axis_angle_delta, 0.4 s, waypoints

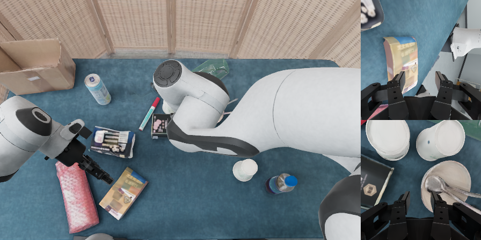R 469 -29 90, 12 -23 -97, 47 -84 26, 35. L 236 233 108, -43 -67 -60, -32 -51 80, 50. Camera 148 10 848, 37 0 -93, 5 -100 1

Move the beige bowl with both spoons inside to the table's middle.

right position: 0.8 -0.8 -3.2; rotation: -0.04 -1.00 -0.08 0.6; gripper: 3.5
left position: 0.0 0.0 0.0; gripper: 5.0
